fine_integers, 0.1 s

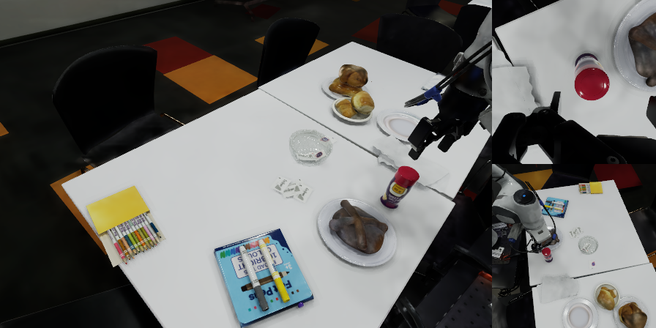R 372 -110 196, 0 0 -100, 25 97 0, 85. Camera 237 518 618, 54 -45 -71, -58 -81 7
37165,-11049,19622,-3963,-31141,-60,8538

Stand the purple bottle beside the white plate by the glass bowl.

37517,-11430,19746,-3993,-31071,26,8499
